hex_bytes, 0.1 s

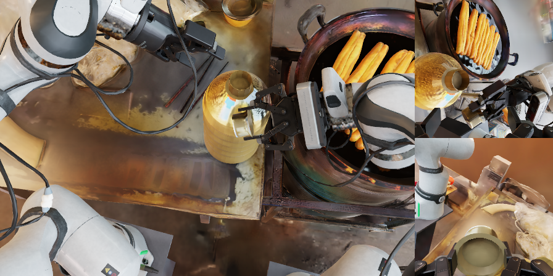R 83 735 312, -91 42 1, -19 -43 88, 60. L 3 616 396, 75 65 -6, 62 -74 -28, 89. Camera 1106, 0 94 35, 100 0 0

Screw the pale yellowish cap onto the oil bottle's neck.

8358647BC7958B0863C6B7FB83382E7B9819805004
